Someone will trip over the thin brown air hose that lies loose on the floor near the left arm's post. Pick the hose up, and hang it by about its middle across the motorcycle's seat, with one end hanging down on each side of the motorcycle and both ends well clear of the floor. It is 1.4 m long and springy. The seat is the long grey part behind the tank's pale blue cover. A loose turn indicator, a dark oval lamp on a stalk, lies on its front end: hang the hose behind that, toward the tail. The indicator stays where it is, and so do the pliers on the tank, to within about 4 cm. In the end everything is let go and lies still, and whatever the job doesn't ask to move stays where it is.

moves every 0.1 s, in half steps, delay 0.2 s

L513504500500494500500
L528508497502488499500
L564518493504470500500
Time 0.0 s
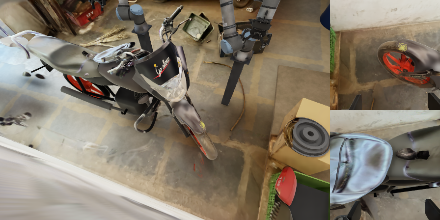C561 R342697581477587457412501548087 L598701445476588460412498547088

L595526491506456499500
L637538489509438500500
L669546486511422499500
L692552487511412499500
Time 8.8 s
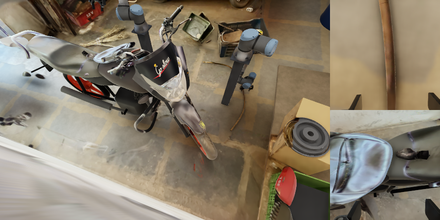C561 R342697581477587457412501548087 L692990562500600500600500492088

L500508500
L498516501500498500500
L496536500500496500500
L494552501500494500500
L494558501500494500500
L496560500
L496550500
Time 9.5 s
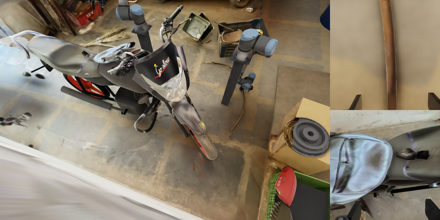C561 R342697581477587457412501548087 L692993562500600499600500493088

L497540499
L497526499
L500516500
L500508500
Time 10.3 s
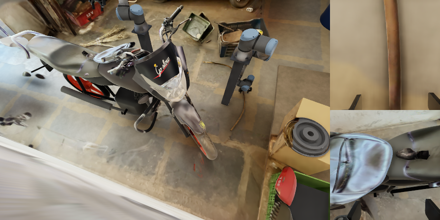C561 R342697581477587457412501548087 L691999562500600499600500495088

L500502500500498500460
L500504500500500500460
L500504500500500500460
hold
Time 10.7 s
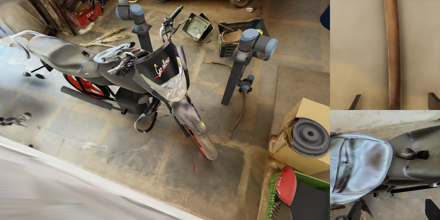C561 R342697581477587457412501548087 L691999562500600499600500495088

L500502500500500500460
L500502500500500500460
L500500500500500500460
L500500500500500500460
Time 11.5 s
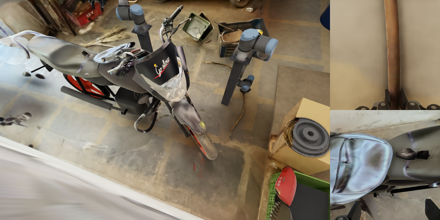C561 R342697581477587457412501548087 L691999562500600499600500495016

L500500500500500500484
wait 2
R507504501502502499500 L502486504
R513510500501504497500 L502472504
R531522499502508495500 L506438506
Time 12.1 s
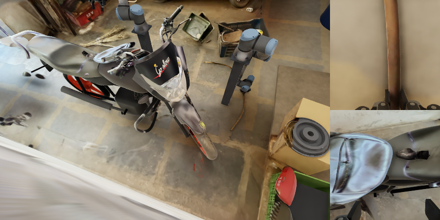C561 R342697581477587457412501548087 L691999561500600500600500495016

R547534500503510492500 L509408509
R572552498505516488500 L515364510
R592564499508520485500 L519328515
R610578499509526484500 L521298518500498500490
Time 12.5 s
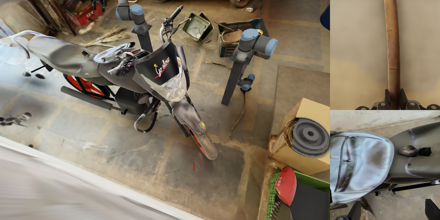C561 R345699581478588458414502551087 L692996562500600499600500495016

R623586498510528481500 L521278523501496502490
R631592499512530480500 L522268529
R635596499511532478500 L522262534501494502490
R638598500511532478500 L522260538501492502490
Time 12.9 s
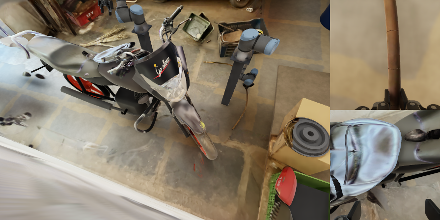C561 R358708581480591464419506559087 L694973564500600499600500496017

R638598500511532478500 L521258541501492502490
R640598501511532478500 L522258542499492503490
R640598501511532478500 L522258545499490503490
R640598501511532478500 L518260547499490503490
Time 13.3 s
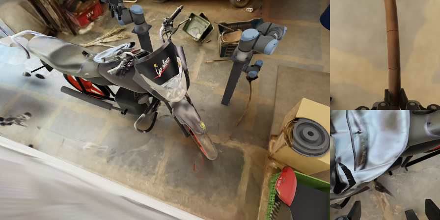C561 R374719580485594470428510569087 L697945569499600500600501499017

R640598501511532478500 L514260549500488504490
R642600500511532478500 L505262556502486504490
R643600501511532478500 L494264562502484504490
R642600504509532479500 L476272574501478502490
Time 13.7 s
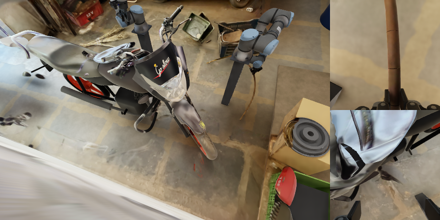C561 R391731580490597476439513578087 L700916575498600499600502503017

R642598509508532477500 L459278585501472502490
R643598513505532479500 L436292597499466503490
R643596517503532480500 L418302606498462501490
R642596525499530480500 L401314616500456500490
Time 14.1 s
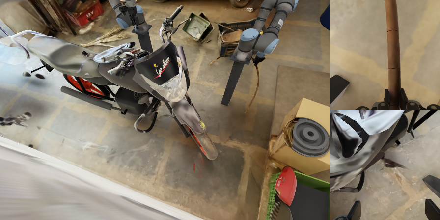C561 R408743580496598481452515586087 L698889584497600499599503511017

R642594529497530481500 L388324622500454500490
R640594535492528481500 L378332625500452500490
R640592539491528482500 L370340627502450499490
R639592544489528483500 L360348624504450498490
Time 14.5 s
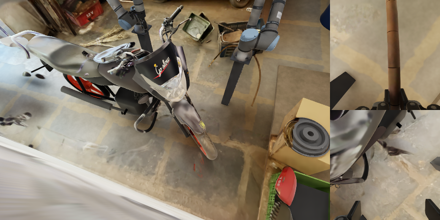C561 R425754583502598481465519592087 L687866598497600499596503528017

R638590547487528484500 L350354622507448496490
R637590550485528485500 L335368616512448493490
R636588553484526486500 L323380611518448491490
R634588553484526486500 L308400603523448488490
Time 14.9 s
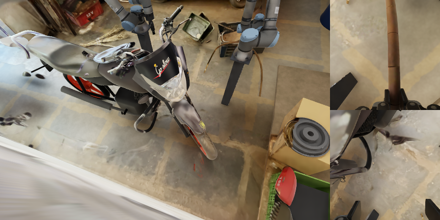C561 R444766588507597475479526594087 L669845615498600500587501550017

R635588555481526485500 L297414596529450487490
R635586558481526485500 L285430586535450484490
R634586561481526485500 L277442579539452484490
R630586567481526485500 L270450569542454485490
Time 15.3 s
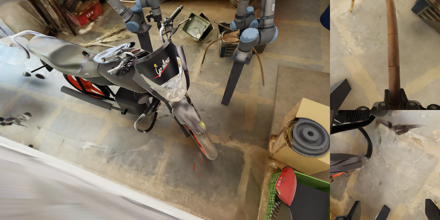C561 R461777594509594467491533594087 L646834628503599510574491567016

R627586573479526486500 L265456561543456484490
R623584582479524486500 L261460545544458486490
R617582590477524487500 L260464529546460485490
R611578600477522487500 L259470505545464487490
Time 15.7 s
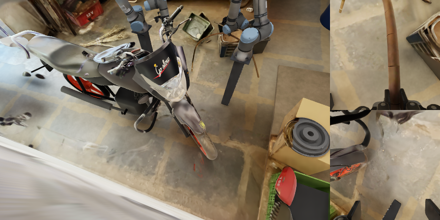C561 R475786601510591460502540592087 L622828636506597525560476576016

R606574607476520488500 L260474486547468491490
R601572614476520488500 L263478462546472494490
R596570621474518489500 L264480443547476495490
R589566621474518489500 L268482428546478498490
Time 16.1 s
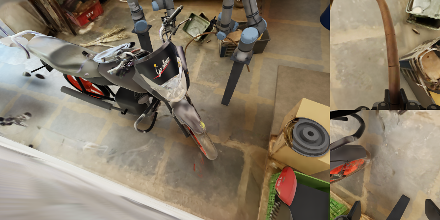C561 R488795612510586451512548587087 L594825638506590544546458578016

R582564622474516489500 L271484417545480499490
R570556608477514490500 L292488418540484499490
R562550596480512492500 L309490420538486500490
R548538574486508494500 L348492435530488500490
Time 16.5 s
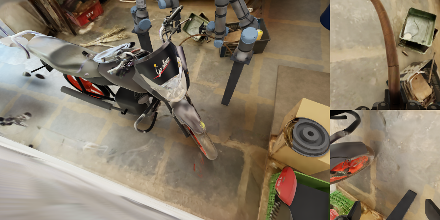C561 R499803626510580441521556580087 L566823631503580561538443573016

R537530557488506495500 L380494448525490500490
R524520537492504497500 L421496465516494501490
R515512524495502498500 L452496478509496500490
R508506511 L476498488
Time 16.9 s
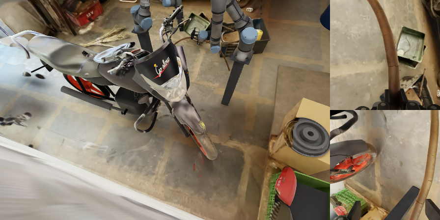C561 R505808636509576435526561575087 L546822623500571571535434566016

R504502507 L488500495
L495500498
hold
hold
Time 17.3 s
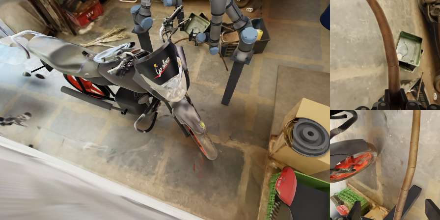C561 R507809638509575434527562574087 L542821621499569573534432565016

hold
hold
hold
hold
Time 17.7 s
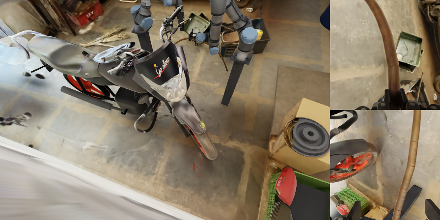C561 R507809639509574434527562574087 L542821621499569573534432565016

hold
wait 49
R509514495502508495469
R518526491502514490469
R534554480505528479469
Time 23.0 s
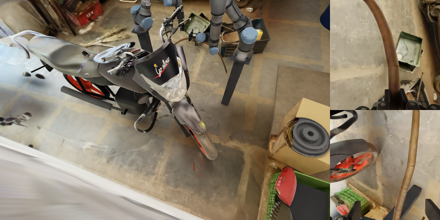C561 R507809639509574434527562574087 L542821621499569573534432565016

R549580469506540472490
R548594454507538474480
R544602443504532478494
R529586444503520485500
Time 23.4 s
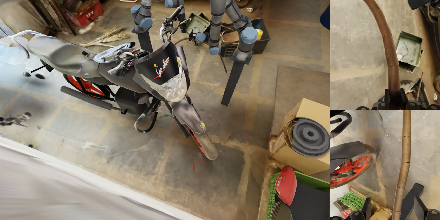C561 R510814637508575434538559572059 L542821621499569573534432565016

R519570449503512492500
R511546465500506496500
R504528478
R502516487
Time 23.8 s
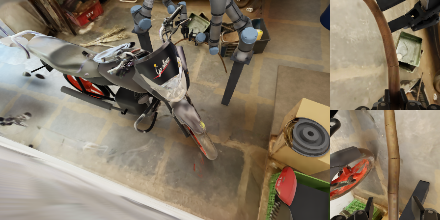C561 R515825631507576435550554568056 L542821621499569573534432565016

R501508493
R500506496
R499504498
hold
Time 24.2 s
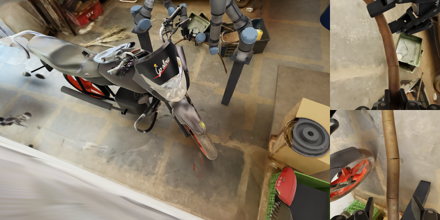C561 R515827629507575435551554567056 L542821621499569573534432565016

hold
hold
hold
R499500498500500500460
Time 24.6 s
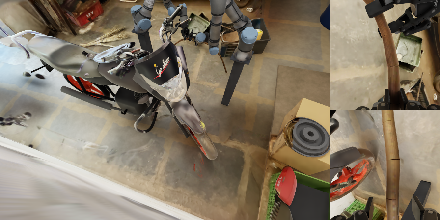C561 R515828628507575435551554567056 L542821621499569573534432565016

R501502497500500500460
R501502497500500500460
R500504496
R501502497500500500460
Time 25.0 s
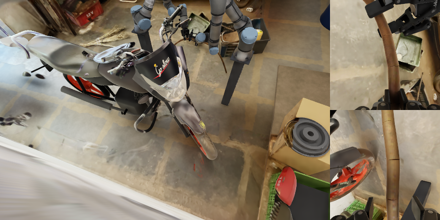C561 R515828628507575435551554567051 L542821621499569573534432565016

R501502497502500499468
R499500498502500499482
R500500500502500499482
R500500500500500500483
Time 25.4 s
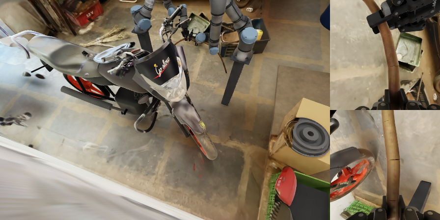C561 R515828628507575435550554567017 L542821621499569573534432565016

hold
hold
hold
hold
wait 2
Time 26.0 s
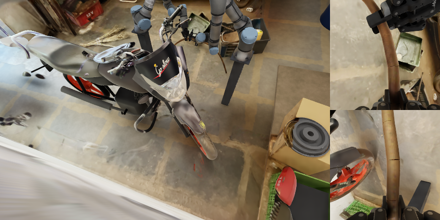C561 R515828628507576435550554568017 L542821621499569573534432565016

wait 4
L500500500500500500540
L499498498500500500540
L501496497500500500540
L504492495500500500540
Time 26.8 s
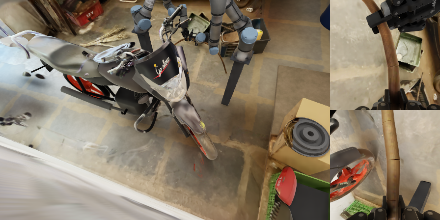C561 R515828628507575435550554567017 L542821621499569573534432565016

L509484491500500500540
L515476485500500500527
R488496490503500501490 L521462480500500500514
R477490483505500502490 L527452474500500500514
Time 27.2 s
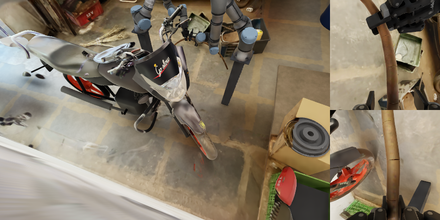C561 R515828628507575435551554567017 L542820620498569573534432565057

R447478460510500506490 L532438467
R422466442515498508490 L539428462
R388454417521498509490 L543418457
R365444399524496512490 L546414453
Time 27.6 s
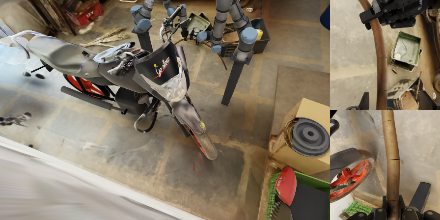C561 R513827626506577436550553569017 L544815617498569573534432565071

R347436386527496513490 L540424461
R336432378530496514490 L534438466
R330430375530494514490 L526460477
R326428375531494515490 L517476484
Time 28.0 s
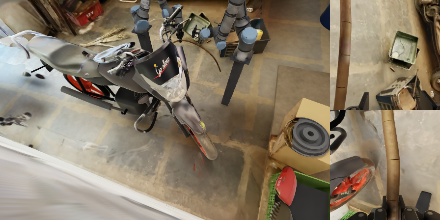C561 R498821615503583444546549574017 L549805612498568573534432565071

R323424379533496515490 L511488492
R319422385533496515490 L507496496
R315412403535498515490 L505500497
R313404420535500515490
